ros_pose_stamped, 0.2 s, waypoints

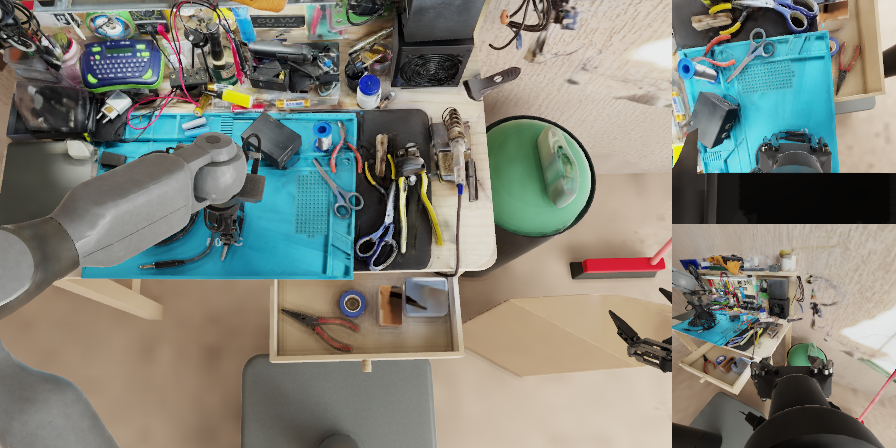R 295 -460 208, 76 30 -58, 37 -93 1, 89. L 495 190 15, 0 0 -100, -99 16 0, 61. Camera 180 7 1074, 28 -1 -96, -3 -100 0
right_pose: {position: {x: 0.2954, y: -0.4604, z: 0.2082}, orientation: {x: -0.872, y: -0.168, z: -0.452, w: 0.082}}
right_gripper: {position: 0.0894}
left_pose: {position: {x: 0.4953, y: 0.1896, z: 0.0151}, orientation: {x: -0.649, y: 0.761, z: 0.001, w: 0.001}}
left_gripper: {position: 0.0607}

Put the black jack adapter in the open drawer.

left_pose: {position: {x: 0.4944, y: 0.1901, z: 0.0350}, orientation: {x: -0.648, y: 0.761, z: 0.001, w: 0.001}}
left_gripper: {position: 0.0194}
